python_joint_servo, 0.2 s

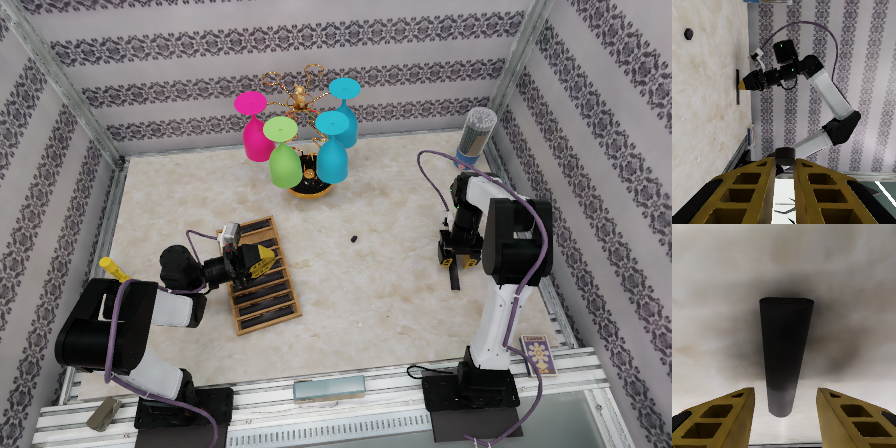R joints -6 120 81 -70 1 -2, 301 -338 21, -31 2 -95, -8 -100 1, 38. L joints -5 93 18 76 69 -92, 269 113 173, 25 -97 0, 2 0 100, 10. Camera -127 -14 933, 53 -2 -85, -5 -100 0
right.servo_j([-0.105, 2.096, 1.421, -1.215, 0.011, -0.039])
right.gripper.move(0.038)
left.servo_j([-0.081, 1.626, 0.318, 1.330, 1.198, -1.606])
left.gripper.move(0.010)

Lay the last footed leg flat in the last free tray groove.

right.servo_j([-0.107, 2.095, 1.396, -1.175, -0.005, -0.028])
right.gripper.move(0.039)
left.servo_j([-0.081, 1.626, 0.318, 1.330, 1.198, -1.604])
left.gripper.move(0.004)
